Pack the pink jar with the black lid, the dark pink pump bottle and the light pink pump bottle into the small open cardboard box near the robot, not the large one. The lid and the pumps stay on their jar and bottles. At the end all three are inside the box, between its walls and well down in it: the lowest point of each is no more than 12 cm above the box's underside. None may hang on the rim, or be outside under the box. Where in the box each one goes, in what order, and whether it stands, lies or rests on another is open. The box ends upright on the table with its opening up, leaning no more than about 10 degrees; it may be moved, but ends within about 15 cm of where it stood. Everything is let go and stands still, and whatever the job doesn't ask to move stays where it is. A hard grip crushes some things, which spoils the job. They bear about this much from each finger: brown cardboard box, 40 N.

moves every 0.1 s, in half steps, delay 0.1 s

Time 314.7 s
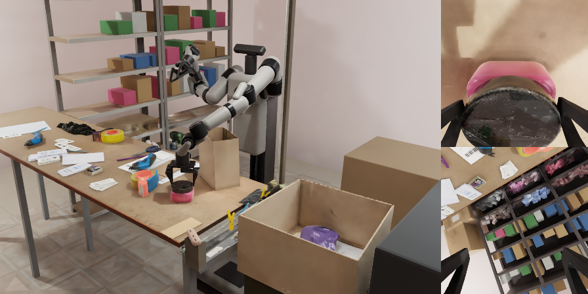C520 R442597753449562441547462420089e469627845 L459688644499600500600501493087e525600688

L503504503
L500504503
hold
hold
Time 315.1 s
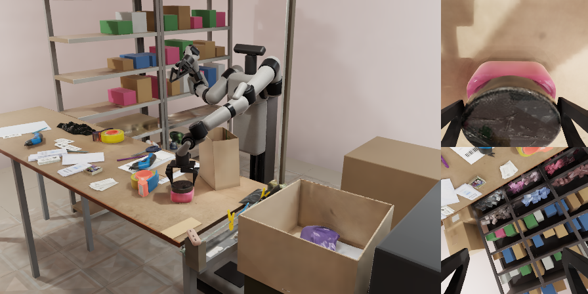C520 R442597753449562441547462420089e469627845 L459688644499600500600501493087e525600688

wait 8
L503480503500504500490
L503456503501508499490
L502418496500510500490
L495386488498512504490
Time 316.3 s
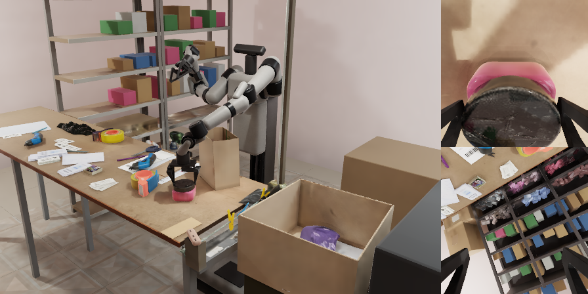C520 R442597753449562441547462420089e469627845 L461686647503600502599498489087e526598687

L491364481496512504490
L492364483497512503490
L495370488498514504490
L496372490498514504490
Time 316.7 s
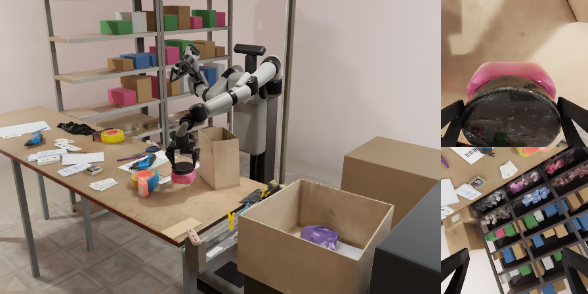C520 R442597753449562441547462420089e469627845 L460665647504600503598497478087e528589688

L502372496498516504490
L506372500498518504490
L515376511498522504490
L522378518498524504490
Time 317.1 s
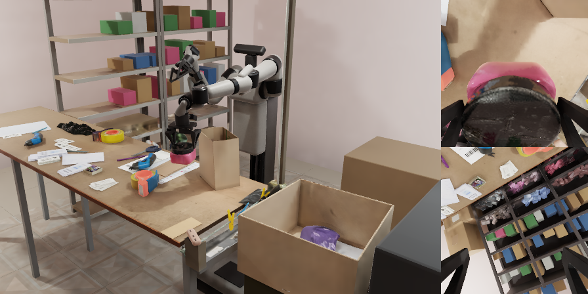C520 R442597753449562441547462420089e469627845 L462643649504600505594498465087e530582689

L540398529499530501490
L547416543499534501490e551444508
L552440545499532501490e553444514
L546448542498528504490
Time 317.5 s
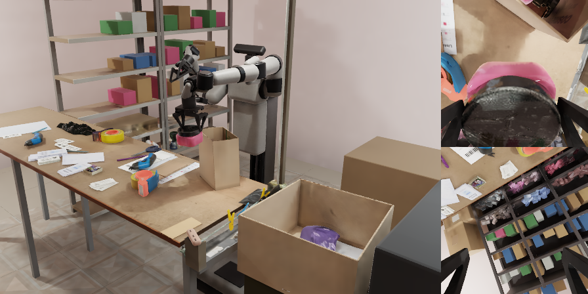C520 R442597753449562441547462420089e469627845 L471630657508600505584496445087e537573689

L534454537501522507490
L535464538501522504490
L542470546501524504490e540456523
L539474543501522504490e536456527
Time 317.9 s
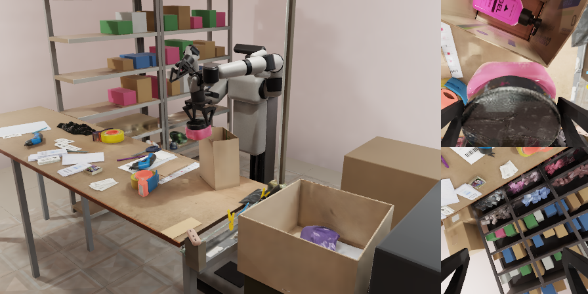C520 R442597753449562441547462420089e469627845 L480626666510599506572497431087e546567691

L536470543500522506490
L537472550501526507490
L540478544501524504490
L541482536500520503490
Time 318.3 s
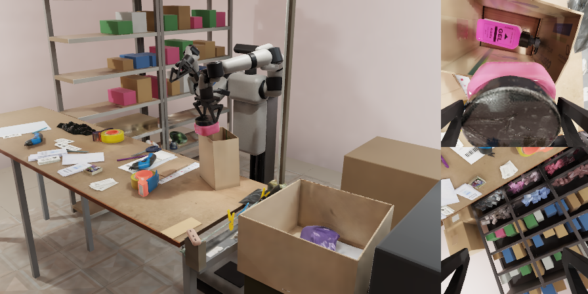C520 R442597753449562441547462420089e469627845 L488625676511599506558499419087e554561694

L537482534500518503490
L530482533501516504490
L517482522501510504490
L513482518500508506490
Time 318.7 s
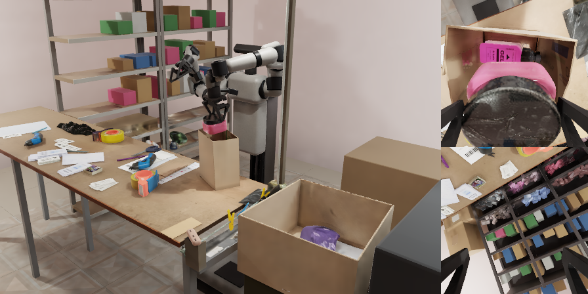C520 R442597753449562441547462420089e469627845 L496625682513599506548499412087e560559694

L512482519498508504490
L509482516501508504490
L508482512501506504490
L508484512500504506490
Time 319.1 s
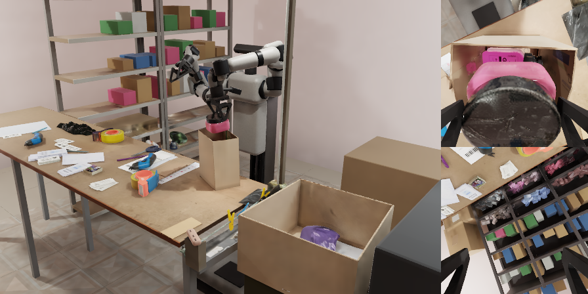C520 R442597753449562441547462420089e469627845 L499625685513599506543499410087e563558694

L504484510498504504490
L501482510498504504490
L502484511498504504490
L504484510
